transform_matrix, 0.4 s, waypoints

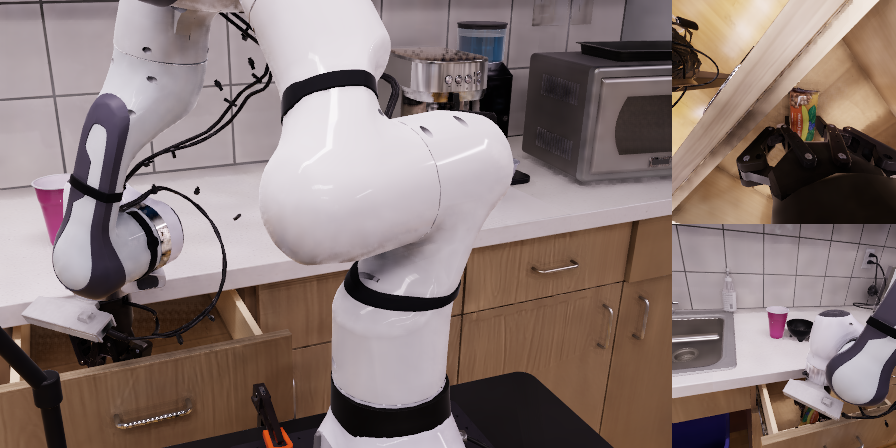R 452 255 51, -1 2 -100, 68 73 0, 50. Camera -532 246 666, 88 -32 -35, -34 -94 0
matrix: -0.734 0.679 -0.011 0.452 0.678 0.735 0.015 0.255 0.018 0.004 -1.000 0.051; gripper: 0.050

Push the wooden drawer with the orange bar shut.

matrix: -0.739 0.673 -0.005 0.457 0.673 0.739 -0.001 0.254 0.003 -0.004 -1.000 0.078; gripper: 0.060
